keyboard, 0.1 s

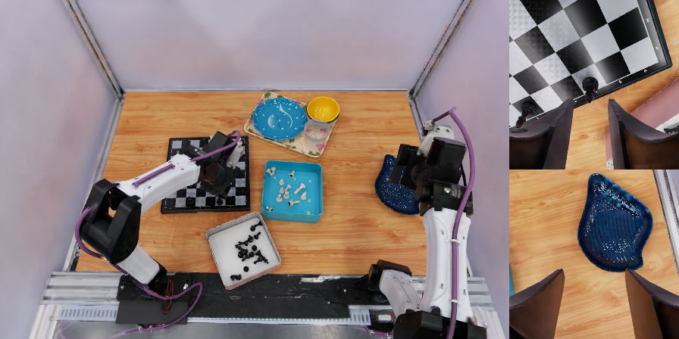R 387 737 416, 20 65 73, 97 0 -26, 60. L -118 882 440, 14 94 30, 89 1 -45, 33. Camera 958, -1 86 51, 100 2 0

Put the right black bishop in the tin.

-
